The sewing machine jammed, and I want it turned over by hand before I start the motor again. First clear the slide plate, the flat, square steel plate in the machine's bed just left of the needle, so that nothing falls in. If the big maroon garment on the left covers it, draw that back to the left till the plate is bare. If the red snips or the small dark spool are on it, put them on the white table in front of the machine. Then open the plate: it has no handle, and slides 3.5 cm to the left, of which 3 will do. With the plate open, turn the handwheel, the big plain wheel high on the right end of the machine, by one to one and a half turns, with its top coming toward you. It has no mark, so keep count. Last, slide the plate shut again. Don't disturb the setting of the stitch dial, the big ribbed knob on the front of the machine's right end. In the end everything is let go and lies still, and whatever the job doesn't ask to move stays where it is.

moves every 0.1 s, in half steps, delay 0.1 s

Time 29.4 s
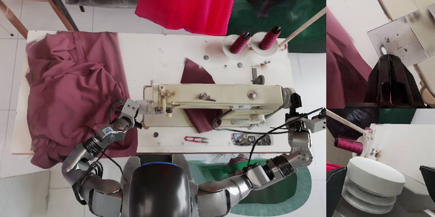C578 R628669290537549579537570439082e583658227 L486712291533574559590495456000e440672235

R489566441459506510500 L479534475487500511500
R491560449465504510500 L479534475487500511500
R495524448470502508500 L477534477487500511500
R497488444474500509500 L479534475487500511500
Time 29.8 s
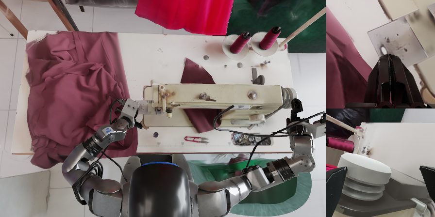C578 R628669284538558572534564431082e583657227 L486712291533574559590495456000e440672235

R497478484480500507500 L479534475487500511500
R496454544e502454548 L479534475487498511500
R499468564e497454556 L479534475487498511500
R503512558494502502500 L479534475487500513500
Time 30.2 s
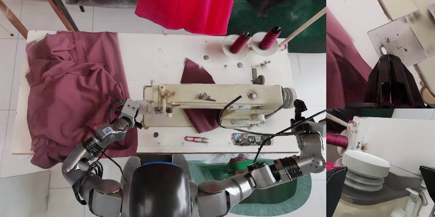C578 R627664287535564569533560427082e584652231 L486712291533574559590495456000e440672235

R503548554490502501500 L479534475487500513500
R503558560494502500500 L479534475487500513500
R502546542 L479534475487500511500
R510554507 L479534475487500511500
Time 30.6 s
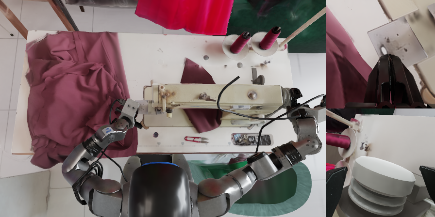C578 R627670296535566566532558425082e583649236 L486712291533574559590495456000e440672235

R513562477 L479534475487498511500
R516576461 L479534475487498511500
R521592445488504501500 L477534475487500513500
R515590439478508501500 L479534477487500513500
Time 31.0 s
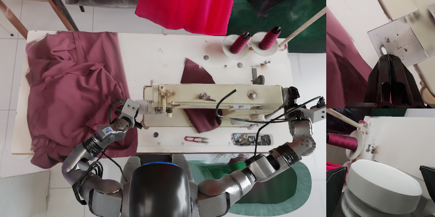C578 R628671298532553578537569438082e583652234 L486712291533574559590495456000e440672235

R511592432468512502500 L479534475487500513500
R506590422460514504500 L479534475487498511500
R502590414458512506500 L479534475487498511500
R497588412458512506500 L479534477487498511500
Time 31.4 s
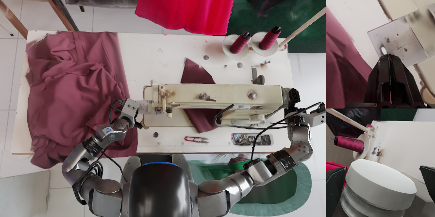C578 R628670295534548581538571441082e583656231 L486712291533574559590495456000e440672235

R492588413456510508500 L479534477487500511500
R490580421455508510500 L477534477487500511500
R487572431457506512500 L479534477487500511500
R489566443461506512500 L479534475487498511500
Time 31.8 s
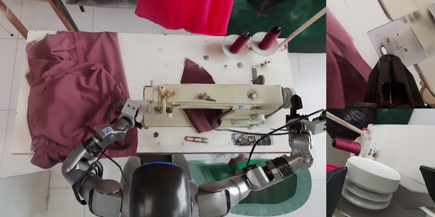C578 R628669289538550578537569438082e583659227 L486712291533574559590495456000e440672235

R488558451465504510500 L479534475487498513500
R493524450470502508500 L479534475487498513500
R497486444474500507500 L477534475487500513500
R495476488482498507500 L477534477489500511500
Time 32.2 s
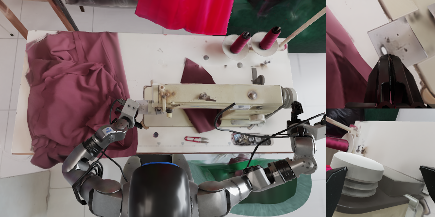C578 R628672279537565566532557425082e583657228 L486712291533574559590495457000e440672235

R496458542e504454546 L479534477489500511500
R497468564e497454554 L479534477487500511500
R503514558492502502500 L479534475487500513500
R505544556492502500500 L479534475487500513500
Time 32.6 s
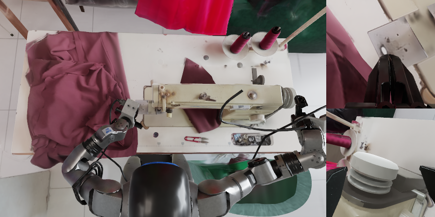C578 R627664289535565568533559427082e584650234 L486712291533574559590495456000e440672235

R503562562494502500500 L479534475487500511500
R502544544 L479534475487500511500
R508554506 L479534475487500511500
R513564477 L479534475487500511500
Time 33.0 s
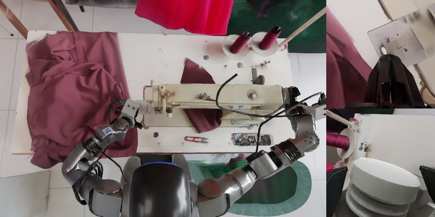C578 R627671297535565568533559426082e583649237 L486712291533574559590495456000e440672235

R516574461 L479534475487500511500
R521592445486506501500 L479534475487500513500
R515592437476508503500 L479534475487500513500
R512590431468512502500 L479534475487500511500
